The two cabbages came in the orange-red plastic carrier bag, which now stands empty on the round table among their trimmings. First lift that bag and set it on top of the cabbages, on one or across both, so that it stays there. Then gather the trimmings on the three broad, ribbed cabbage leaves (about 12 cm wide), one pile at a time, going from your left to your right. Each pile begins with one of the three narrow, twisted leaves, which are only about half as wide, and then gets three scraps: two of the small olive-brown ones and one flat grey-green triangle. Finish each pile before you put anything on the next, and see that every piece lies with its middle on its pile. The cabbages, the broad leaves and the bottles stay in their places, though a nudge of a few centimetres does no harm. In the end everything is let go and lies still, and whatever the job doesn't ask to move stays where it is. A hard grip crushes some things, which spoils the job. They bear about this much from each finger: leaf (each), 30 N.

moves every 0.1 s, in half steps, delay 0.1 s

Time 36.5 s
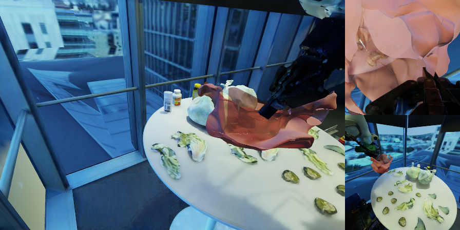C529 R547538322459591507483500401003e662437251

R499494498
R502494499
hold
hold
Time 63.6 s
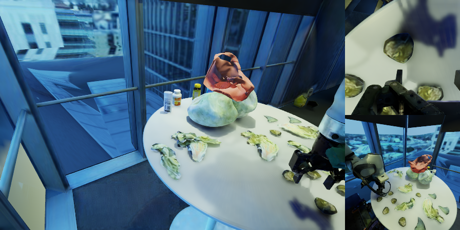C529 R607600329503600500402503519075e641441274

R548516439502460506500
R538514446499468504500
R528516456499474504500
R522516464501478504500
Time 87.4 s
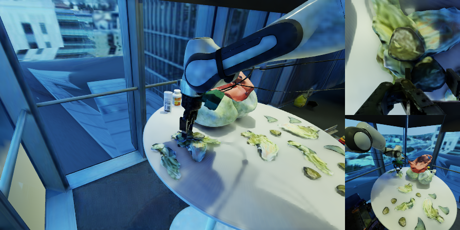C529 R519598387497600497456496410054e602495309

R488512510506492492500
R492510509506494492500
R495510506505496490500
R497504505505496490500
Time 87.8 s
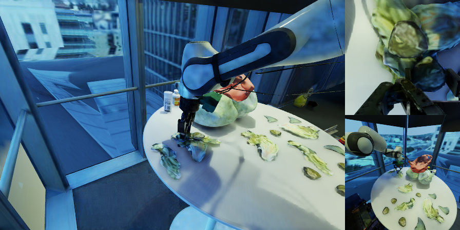C529 R517601388496600498458496409054e601499310

R499500504505498490500
R499496504506498492500
R501494502506498492500
R501492502506498492500
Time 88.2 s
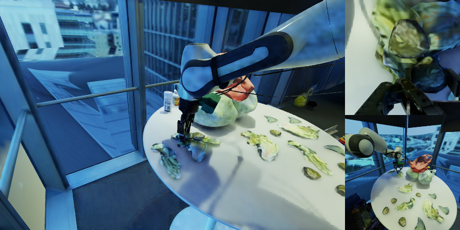C529 R517602388497600498458496409054e601500310

R501492502506498492500
R500494500504498492500
R500496500502500493500
hold
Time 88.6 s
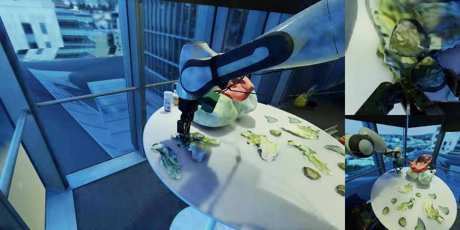C529 R517601388499600499461499408054e601500310

R501502504
R502504506
R504502505
hold
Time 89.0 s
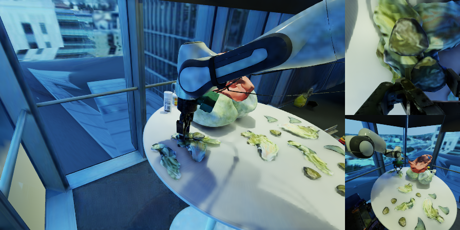C529 R517601389501600499460500409054e600502309

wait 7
R500504500
R501510502
R501512502
R501514502
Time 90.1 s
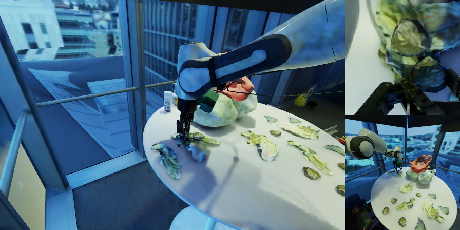C529 R517602389501600500459500409054e600502309

R499510503501500502513
R497506503501500502513
R497502503501500502511
R495500504
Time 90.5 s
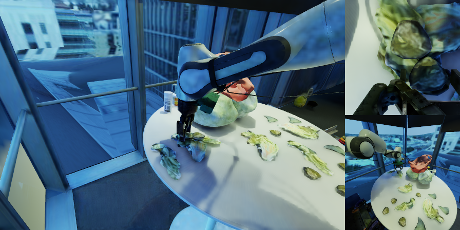C529 R518602389502600499459500409066e600502310

R495492504
R497482503
R505464496501500502509
R517448488501500502509
R544446472500504500507
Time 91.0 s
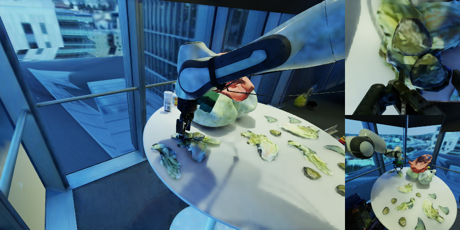C529 R517600390501600500459501409076e601500309

R569450453498506501500
R582460441498508501500
R595472429498514501500
R603482420497518503500
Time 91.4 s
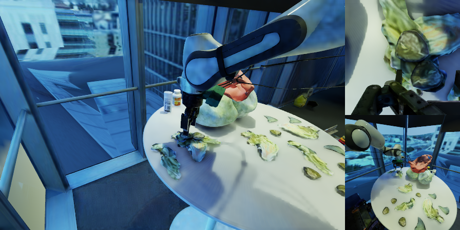C529 R524594387502600501456502410076e603488307

R609488414497520503500
R586490427497516503500
R588488425497516503500
R587488423497518505500
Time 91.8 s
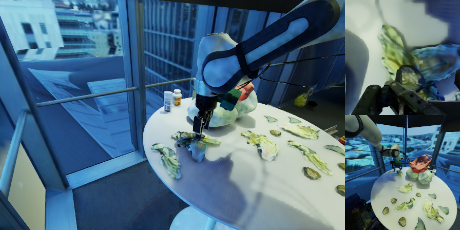C529 R535594380503600500449502414076e608476302

R594490419499520504500
R575490431499516504500
R578488428499516504500
R580488427500518506500
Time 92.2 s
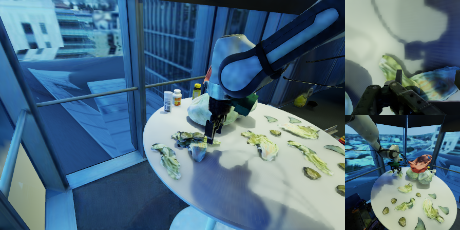C529 R545594374503600500442502419076e613467298

R590488420500520506500
R573488431499514504500
R579486436499516504500
R585486442502518506500
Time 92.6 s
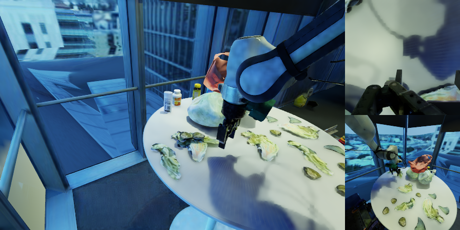C529 R555594368503600499435501424076e617461295

R598488445502520506500
R606490463502520506500
R607490482499522504500
R604488497500522506500
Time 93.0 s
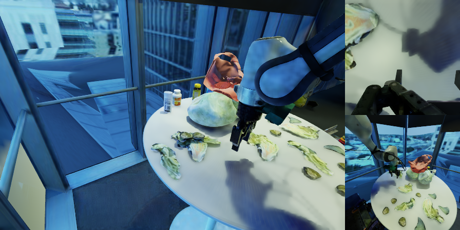C529 R568594366503600500428502431076e622456292

R594488519500522506500
R583490533502522506500
R574492544502520506500
R550494526500514506500
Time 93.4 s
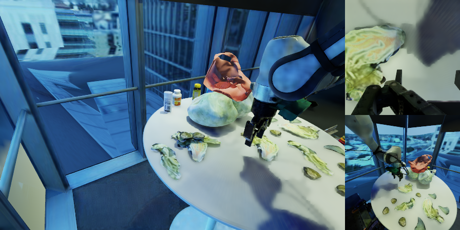C529 R582593373503600500420502440076e626454293

R544496533500514506500
R542498541500514506500
R548500554500516506500
R538502541499512504500
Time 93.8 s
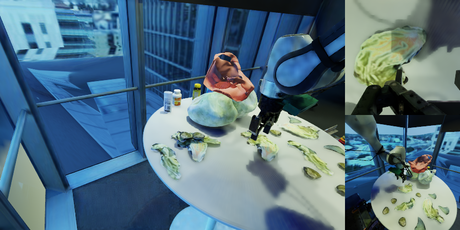C529 R589592380502600501415502447076e628454295

R541506546497512503500
R542508548497512503500
R549508558497516503500
R538508543497512503500
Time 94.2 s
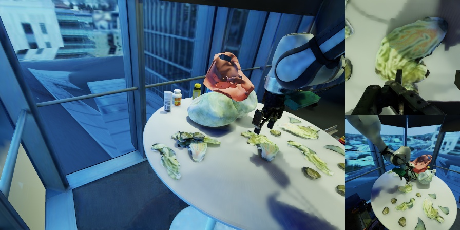C529 R596591389502600502411502454076e629456299

R541508546495512504500
R541508550495514504500
R547508559495516504500
R535508546497512503500
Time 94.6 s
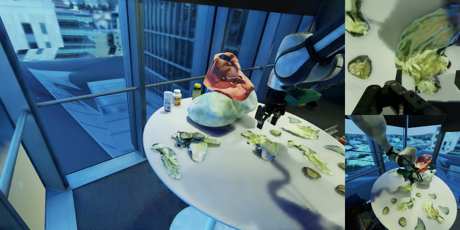C529 R604591398502600501408502461076e630459303

R538510549497512503500
R541510552497514505500
R546508561495518506500
R537508545495514506500
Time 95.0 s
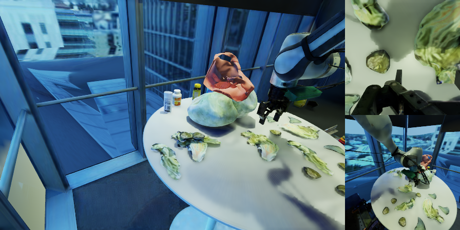C529 R611591406502600502405502468076e631462307

R539508551495514504500
R540510555497516503500
R545510564497518503500
R534510548497514505500
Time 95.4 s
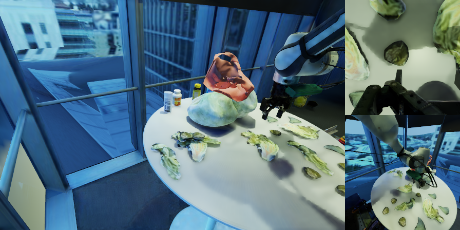C529 R618591415502600501403503476076e633466312

R537512553497516505500
R541510558497518505500
R548510567497520505500
R535510552497516505500
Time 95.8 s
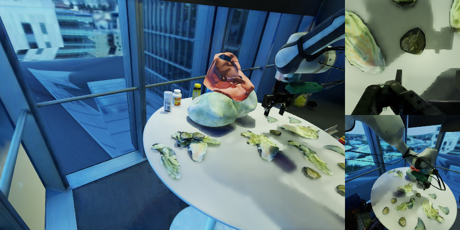C529 R625591423502600501401502483076e635471317

R539512557497516505500
R540514561497518505500
R547514571497520505500
R536514556497516505500
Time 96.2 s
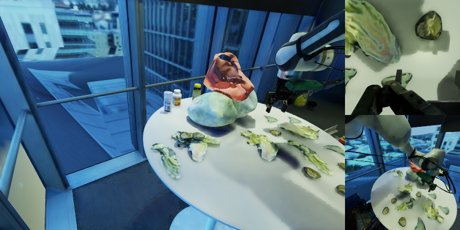C529 R632591431502600501400502491076e637477322

R539526559497518505500
R537538560497520505500
R535542558499520504500
R530552551499522504500
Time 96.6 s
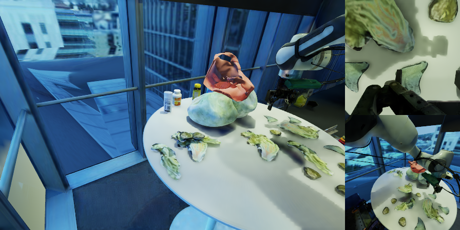C529 R638594439502600500400502500076e640485327

R523556541499522504500
R516554533499520504500
R510546524499518504500
R506538519499514504500
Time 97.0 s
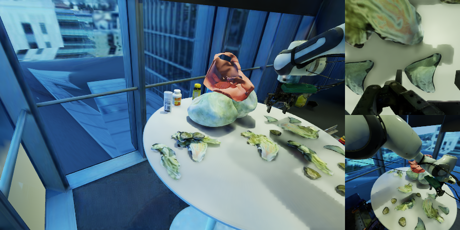C529 R641601444503600500400503509076e641493331

R504530513499512504500
R503526510500512506500
R504524507500510506500
R506524506500510506500
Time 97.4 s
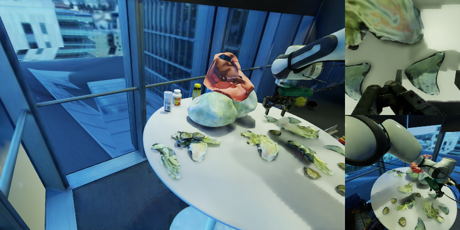C529 R641605445503600500401503513076e641497332

R506522506500508506500
R506524506500506506500
R504518505500504506500
R504514505500504506500
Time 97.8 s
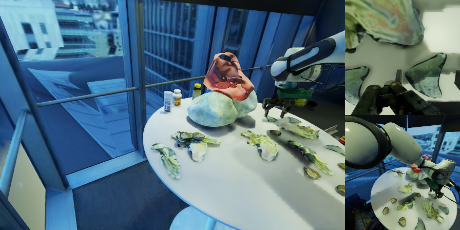C529 R642607445503600500401503515076e642499333

R504508505500504506500
R504506505500504506500
R504506505500504506500
R503506503500504506500
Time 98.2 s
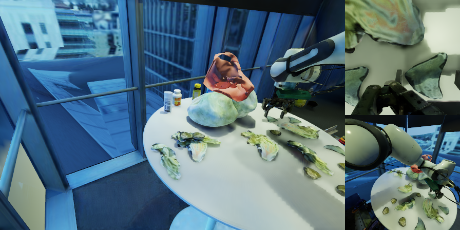C529 R641607445502600500401502515076e642500333

R505506503
R503504501
hold
R494500500
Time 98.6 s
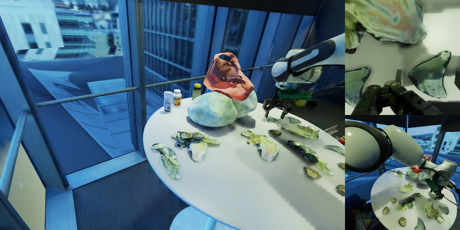C529 R643608446501600500401501517076e643500333

R493500498
R495500497
hold
hold
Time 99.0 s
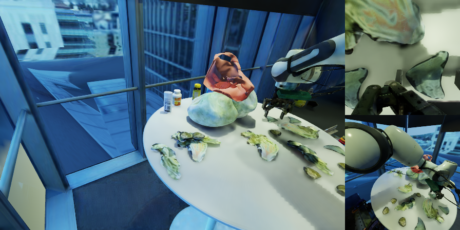C529 R642608446500600500401500517076e643501333

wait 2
R503502503499496498500
R505504509
R505510509
R505514509
R504520507
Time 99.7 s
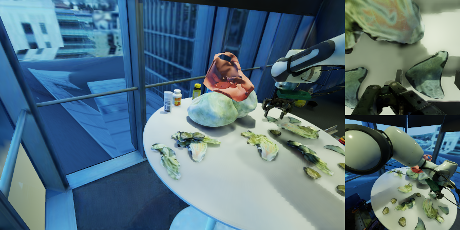C529 R642609446500600499401500516076e643502334

R504522505
R502520506
R502518508
R500512508
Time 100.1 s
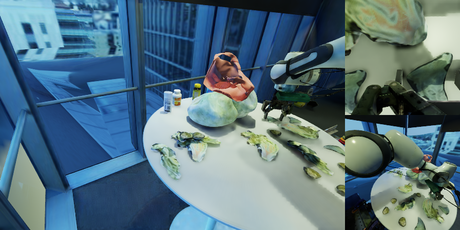C529 R642612446500600499401500516076e643504334

R500506508
R500502508
R500502508
R502502508
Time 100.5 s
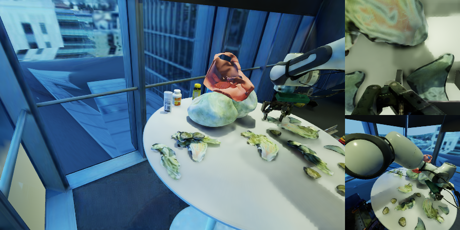C529 R642612446500600499401500516076e644505334

R502502506
R502502506
R501502504
hold
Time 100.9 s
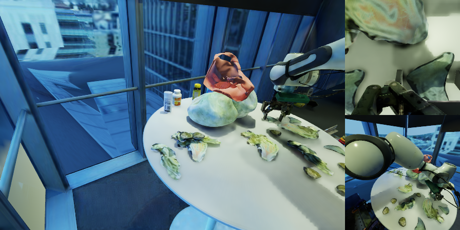C529 R642613446500600499401500515076e644505334

hold
hold
hold
hold
R503500501502498499487
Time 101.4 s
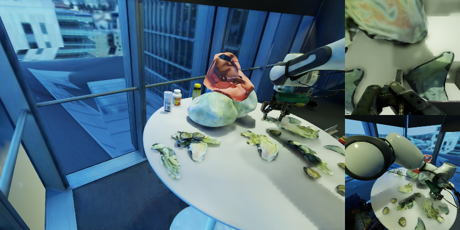C529 R642613447500600499401500515076e644505334

R503500501500498500487
R500500500500500500490
R500506494
R500506494
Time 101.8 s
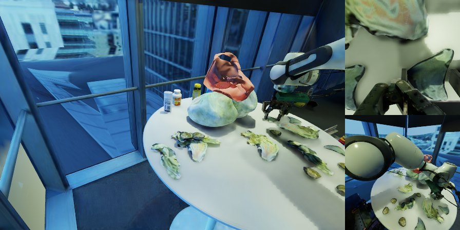C529 R642612447500600500401500514063e644504334

R500504494
R500494494
R500482494
R500454494500498500500
R500424494
R489384478500494500500
R479354460498492501500
R464366432496492501500
R453388408494492500500
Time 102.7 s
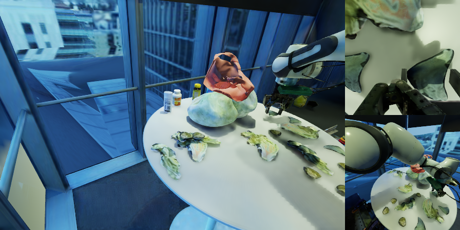C529 R640598448500600503401500511063e643496332

R448416393494494500500
R447448382493494498500
R451466383497494499500
R456476384
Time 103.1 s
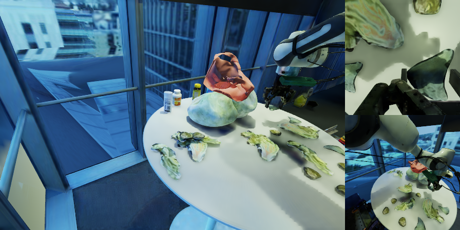C529 R631590437499600500400499507063e638482325

R474478410
R474476410499498498500
R474474410
R466474402502498499500
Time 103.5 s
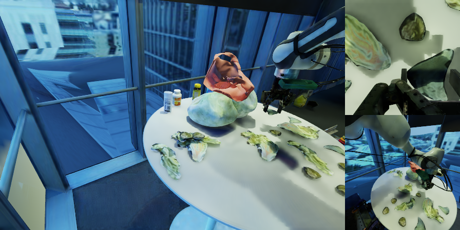C529 R624591426500600499400500503063e635474319

R473474420
R470474415
R468474411502502499500
R462476405502502499500
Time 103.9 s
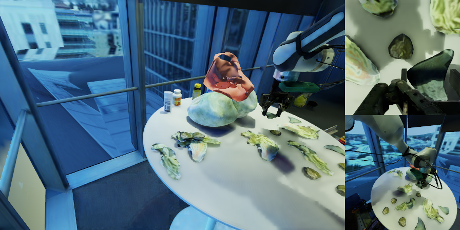C529 R618591417500600499400500500063e633468314

R474476422
R469474420502504499500
R468474416502504499500
R463476407502502499500
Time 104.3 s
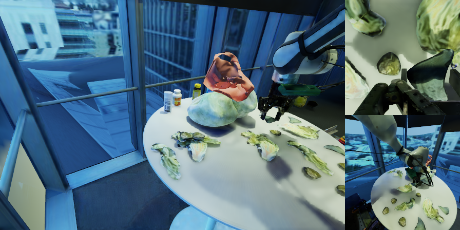C529 R611590407500600499400500497063e631463308

R472476423
R469476420
R468476416503504501500
R463478407503504501500
